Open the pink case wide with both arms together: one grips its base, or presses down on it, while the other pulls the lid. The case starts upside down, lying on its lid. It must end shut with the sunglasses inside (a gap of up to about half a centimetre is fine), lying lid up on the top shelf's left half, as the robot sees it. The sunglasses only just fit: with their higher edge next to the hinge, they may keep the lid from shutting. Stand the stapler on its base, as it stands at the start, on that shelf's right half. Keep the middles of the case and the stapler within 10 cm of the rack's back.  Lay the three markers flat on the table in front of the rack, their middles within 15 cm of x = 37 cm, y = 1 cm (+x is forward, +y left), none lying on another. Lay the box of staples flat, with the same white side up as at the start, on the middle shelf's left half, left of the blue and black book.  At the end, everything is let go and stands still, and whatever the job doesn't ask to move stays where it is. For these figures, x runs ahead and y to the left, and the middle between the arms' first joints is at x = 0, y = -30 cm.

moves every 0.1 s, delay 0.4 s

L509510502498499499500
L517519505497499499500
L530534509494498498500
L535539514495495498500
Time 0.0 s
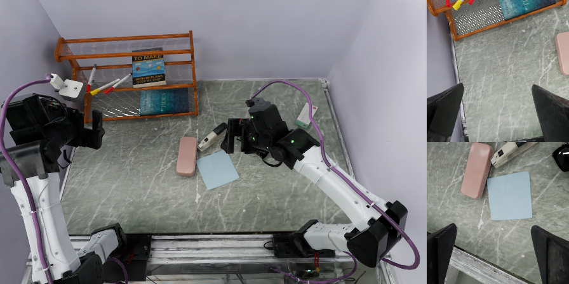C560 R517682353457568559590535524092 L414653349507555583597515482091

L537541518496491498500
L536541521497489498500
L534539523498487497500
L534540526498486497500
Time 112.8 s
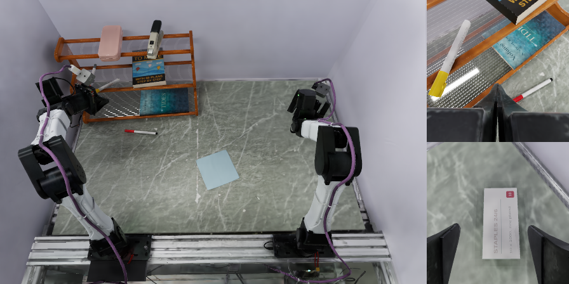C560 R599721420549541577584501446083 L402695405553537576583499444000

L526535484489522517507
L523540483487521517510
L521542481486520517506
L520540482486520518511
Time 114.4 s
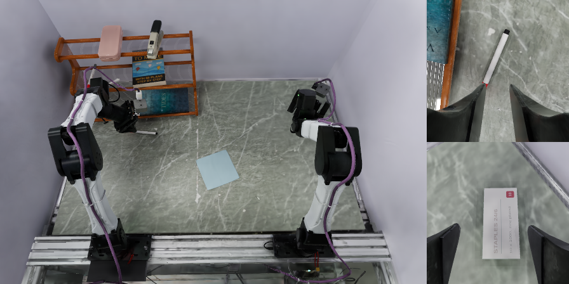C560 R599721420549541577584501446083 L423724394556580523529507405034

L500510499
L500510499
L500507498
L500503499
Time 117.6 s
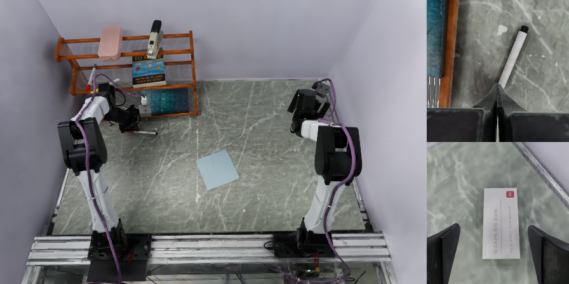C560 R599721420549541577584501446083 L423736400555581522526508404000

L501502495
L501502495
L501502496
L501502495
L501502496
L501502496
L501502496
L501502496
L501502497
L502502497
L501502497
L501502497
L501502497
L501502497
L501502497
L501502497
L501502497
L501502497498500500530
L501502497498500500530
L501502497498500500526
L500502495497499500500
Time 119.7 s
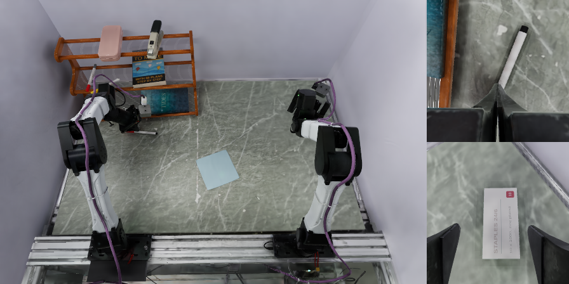C560 R599721420549541577584501446083 L423736400555581522526509404000

hold
L499496503
L499495504
L499498504
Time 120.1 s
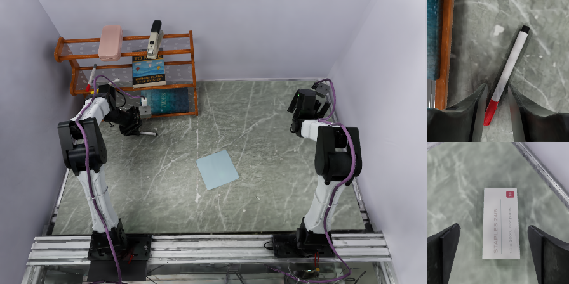C560 R599721420549541577584501446083 L423738399556581520525507404030

L500500503500499501500
L500502503
L501504503
L501504503
L501503503
L501503502
L501503502
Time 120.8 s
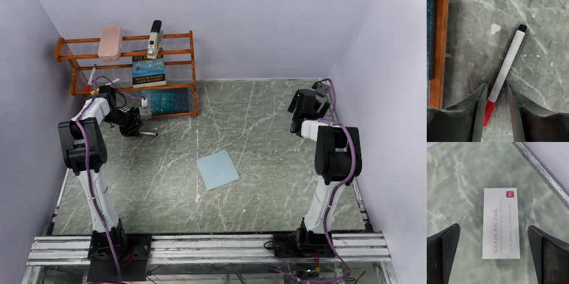C560 R599721420549541577584501446083 L423738398555581519526506404030

L501503502
L501503502
L501503502
L500502502
L500501502
L500501502
L500501502
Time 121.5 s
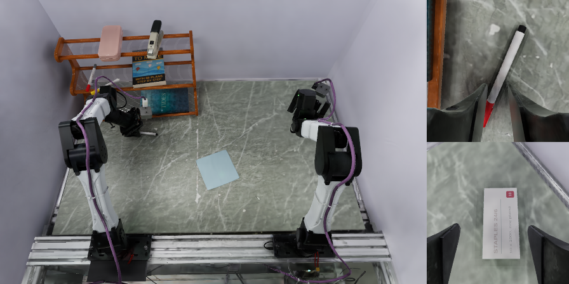C560 R599721420549541577584501446083 L424739398555581519526505404030

L500501502
L500501502
L500501502
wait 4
L500501501500500500476
L499501501500500500476
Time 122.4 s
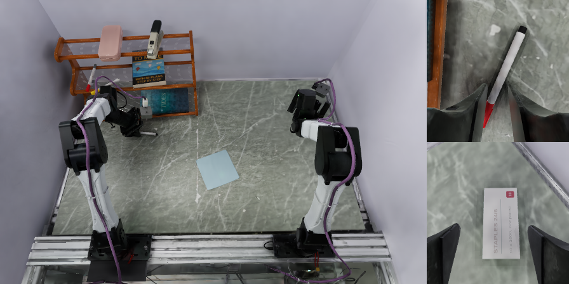C560 R599721420549541577584501446083 L424739398555581519527505404030

L499501500500500500484
hold
hold
hold
hold
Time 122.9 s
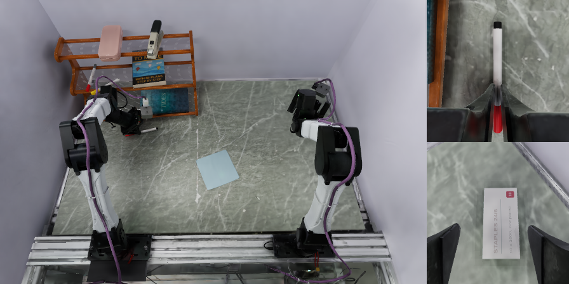C560 R599721420549541577584501446083 L424739398555581520527505404009

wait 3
L500484491499500500492
L500467482499500500492
L502452478499492500492
L504437475499485500492
L506431480501477499492
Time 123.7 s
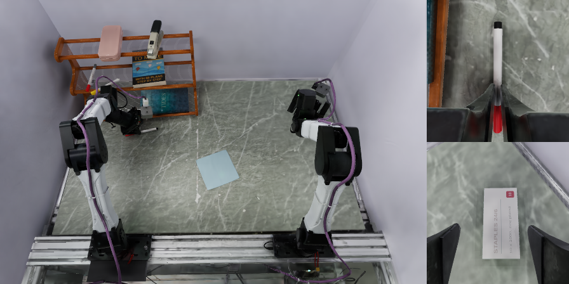C560 R599721420549541577584501446083 L424739398555581520527505404010

L505434488502472499492
L506451490500470498492
L507465493499469498492
L506474495500468498492
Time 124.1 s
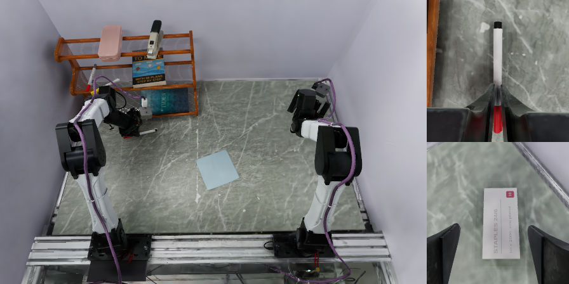C560 R599721420549541577584501446083 L424733393553582521532503405009

L505476496501467498492
L504474498504466498492
L503474501505466498492
L503477502506466499492
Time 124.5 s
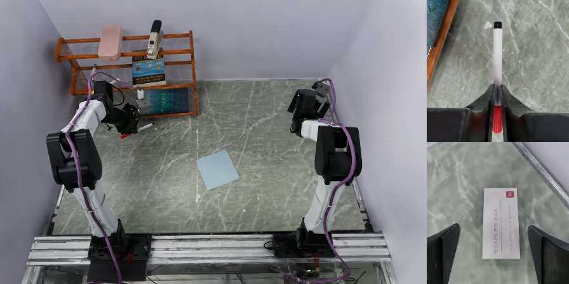C560 R599721420549541577584501446084 L426723389546583531555501416009

L502479503506466499492
L502484503506466499492
L502487503506466499492
L501492503507466499492
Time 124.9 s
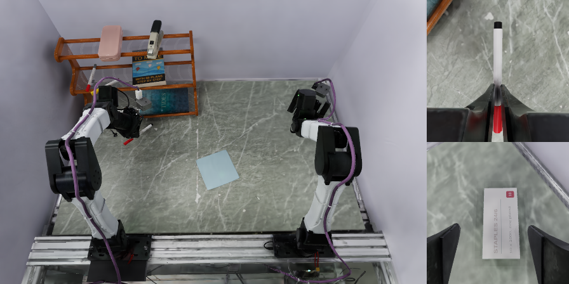C560 R599721420549541577584501446083 L428722385533585540578498438009

L501497504507466499492
L500502504508468499492
L500505507509469499492
L499506509509475499492
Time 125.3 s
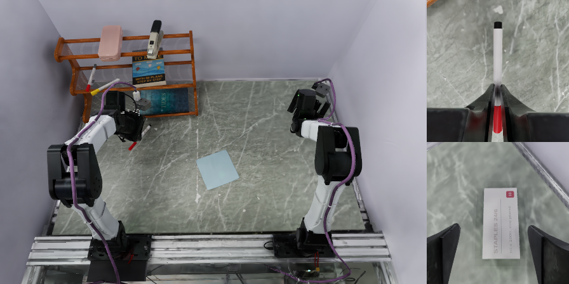C560 R599721420549541577584501446084 L429726382519587545593499462009

L499504512510480499492
L498501514509486499492
L499502513508490499492
L500501511507493499492
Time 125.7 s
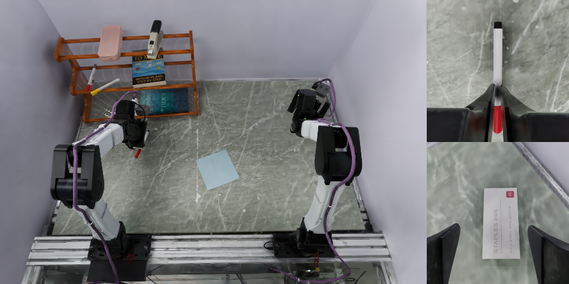C560 R599721420549541577584501446083 L430732380507588546599500484009

L501500510507496499492
L501500508506497499492
L500502506505497499492
L500501504504497499492
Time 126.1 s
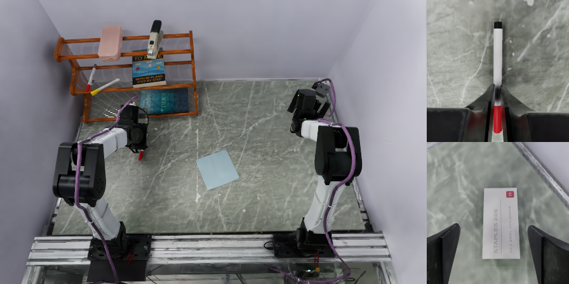C560 R599721420549541577584501446084 L430737381501587549600501496009

L500500502503497499492
hold
L500498499
L500497499
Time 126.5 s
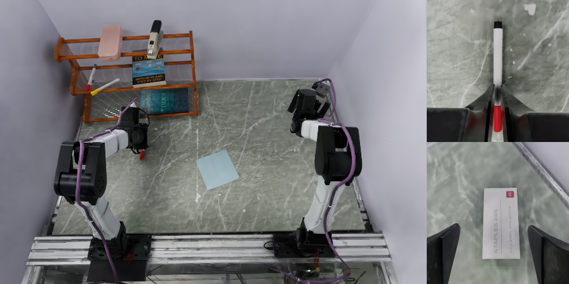C560 R599721420549541577584501446084 L430738383501585553600500497010

L500497499501498500520
L500497499501498500520
L500497499500499500518
L502498498
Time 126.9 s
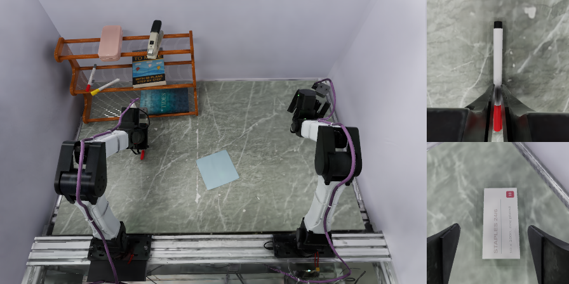C560 R599721420549541577584501446084 L430739383501584554600500497010

L502498498
L502498498
L502498498
L502495498
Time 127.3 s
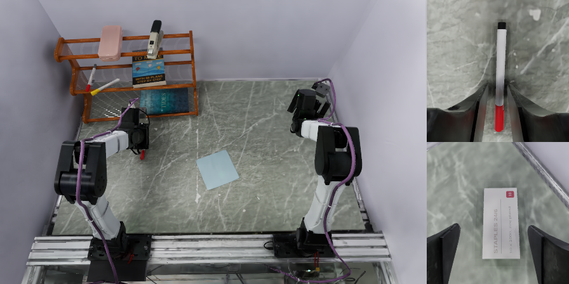C560 R599721420549541577584501446084 L430739384499584554600501500028

L502492498
L501492498
L500492501
L500492503
L500492505
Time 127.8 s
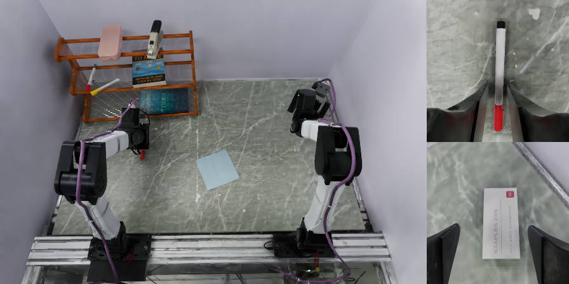C560 R599721420549541577584501446084 L430739383499584554600501500028

L500492506503500499500
L500492506503500499500
L500492506503500499500
L500492506503500499500
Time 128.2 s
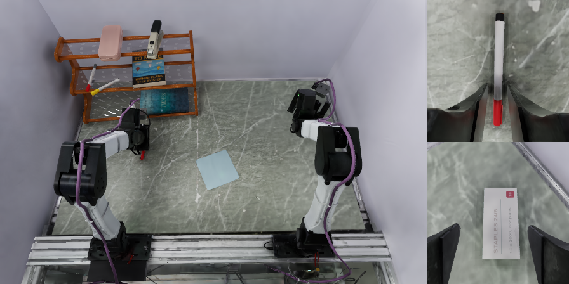C560 R599721420549541577584501446084 L430739382499586552600501500028

L499493506
L500495505
L500496505
L500497505
L500497505
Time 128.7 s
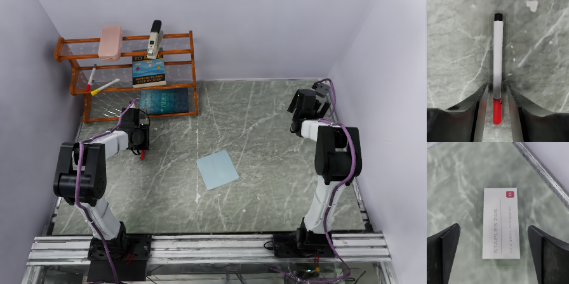C560 R599721420549541577584501446084 L430738382500585552600500499028

L500497505
L500497505
L500498504
L500499503
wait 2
L498482501502501501500
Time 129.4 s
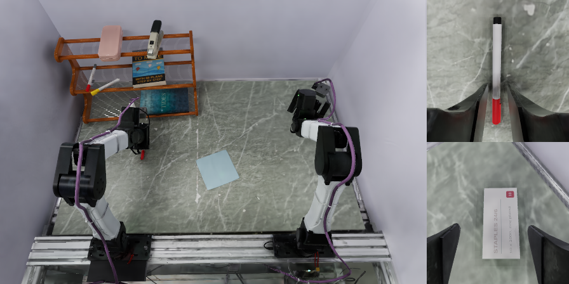C560 R599721420549541577584501446084 L431737383501585553600500499028

L496464502502502502500
L488455504507508505500
L480453505510514508500
L472467501511519511500
L468479500510521513500
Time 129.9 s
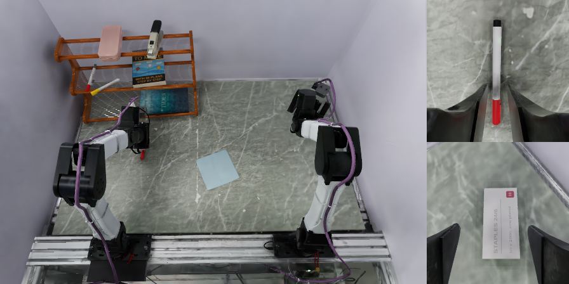C560 R599721420549541577584501446084 L431736383501584554600500499028

L470486501510522513500
L473487502511524513500
L475486504513525513500
L475483506514525514500
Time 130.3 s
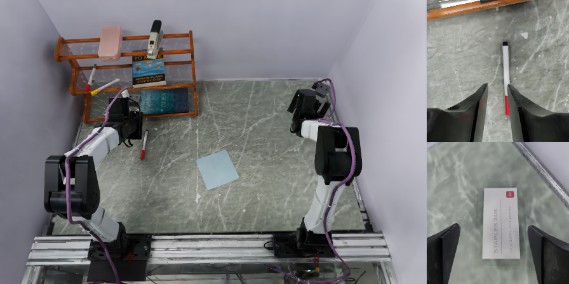C560 R599721420549541577584501446084 L425719388502576565599506490028

L477482506515526514500
L478481507516526514500
L479481507516526513500
L479481507516526513500
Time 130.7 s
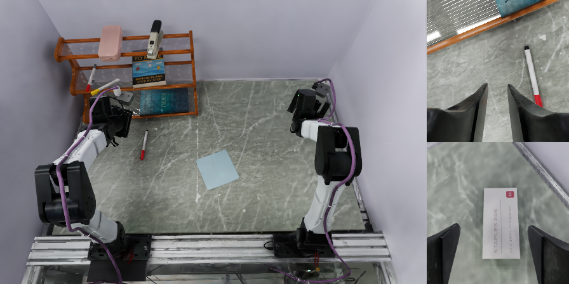C560 R599721420549541577584501446084 L415713390507568573595518474028

L480480508516527513500
L481477510517527513500
L481473512518527513500
L481476513517527512500
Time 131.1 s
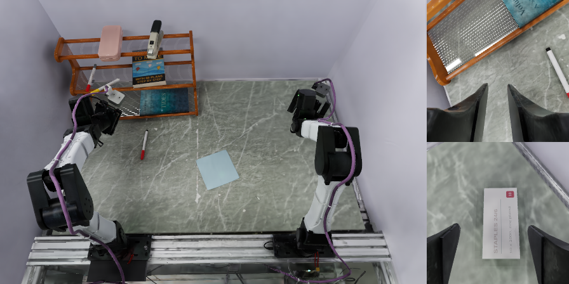C560 R599721420549541577584501446084 L405705393516556581584535459028

L483482513516527512500
L484487513514526511500
L488496516510523508500
L491502519507520506500
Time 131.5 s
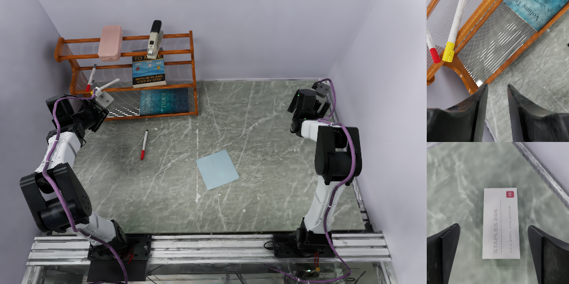C560 R599721420549541577584501446084 L397697395526546585571550451028

L495511524503515502500
L498518526500511500500
L498522526498507498500
L499523526497505497500
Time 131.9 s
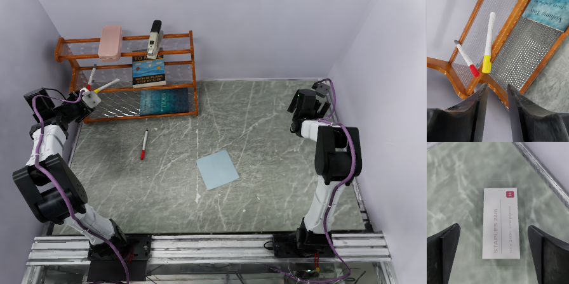C560 R599721420549541577584501446084 L388688403538535585552568449028

L502520516496504497500
L505517507496503497500
L508515500496503497500
L508514498496503497500
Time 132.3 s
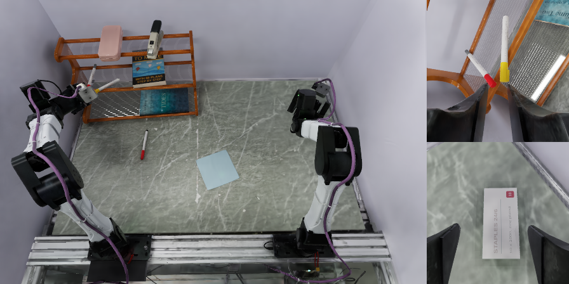C560 R599721420549541577584501446084 L385689412542533584548571448028

L507514498496503497500
L507514498496503497500
L506514498496503497500
L505512499497502498500
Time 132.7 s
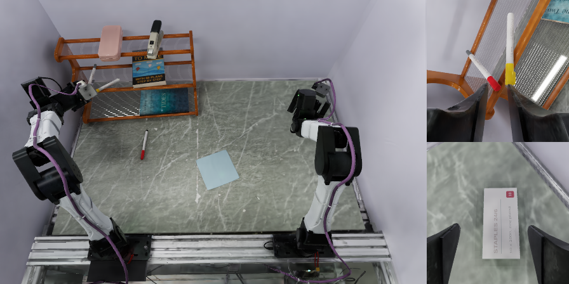C560 R599721420549541577584501446084 L384690414543533584547571448028

L503508499
L502503500
hold
hold
hold
